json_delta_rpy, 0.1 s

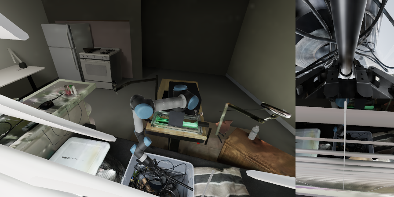R 436 -112 -212, 17 78 -60, -93 33 17, 23. Camera 1152 -27 990, -82 -20 -53, -23 97 0

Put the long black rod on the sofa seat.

{"arm": {"grip": 0.00}}
